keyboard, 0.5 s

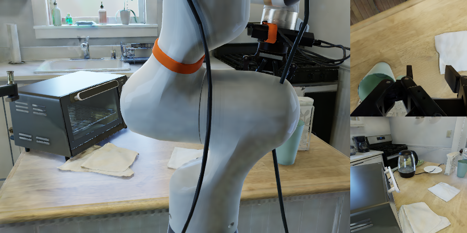R 237 239 937, -14 99 -2, -97 -13 23, 49. Camera 468, 0 31 95, 100 0 0

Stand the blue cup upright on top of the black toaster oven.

> d67 f22 w21 i2 q1 x5
